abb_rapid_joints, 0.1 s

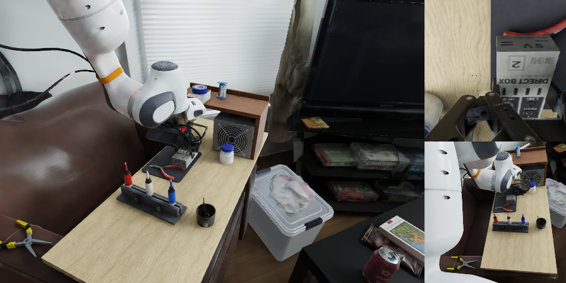R joints -3 46 -1 -108 15 170 -19, 681 -67 259, 28 -1 -96, -1 100 -1, 54. Camera 45 -392 744, 81 29 -52, 36 -93 4
MoveAbsJ [-2.5,46.3,-1.4,-108.4,15.0,170.0,-18.5], vmax, fine, tool0;
g_MoveTo 54.1;

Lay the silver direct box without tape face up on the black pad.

MoveAbsJ [-2.3,48.5,-1.5,-104.9,15.4,169.7,-17.5], vmax, fine, tool0;
g_MoveTo 14.0;
